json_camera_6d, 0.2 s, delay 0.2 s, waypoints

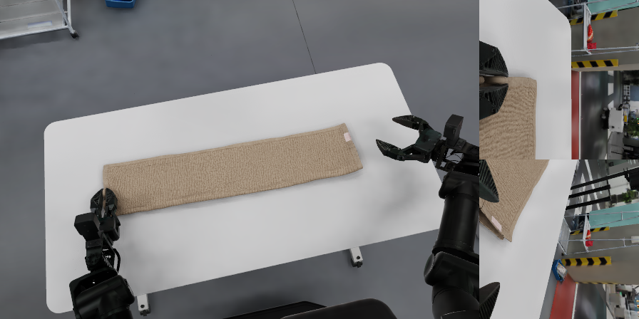R 415 -95 1112, -74 -41 53, 64 -67 38, 95. L -403 98 1116, -20 -69 69, 98 -20 8, 10. Camera 1089, 0 -38 -92
{"right": {"position": [0.415, -0.095, 1.112], "rotation": [-0.194, -0.623, -0.758, 0.639, -0.666, 0.384], "gripper": 0.095}, "left": {"position": [-0.403, 0.098, 1.116], "rotation": [-0.079, -0.692, -0.717, 0.976, -0.199, 0.085], "gripper": 0.010}}

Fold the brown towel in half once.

{"right": {"position": [0.415, -0.095, 1.112], "rotation": [-0.194, -0.623, -0.758, 0.639, -0.666, 0.384], "gripper": 0.095}, "left": {"position": [-0.403, 0.079, 1.069], "rotation": [-0.078, -0.692, -0.718, 0.977, -0.197, 0.084], "gripper": 0.000}}
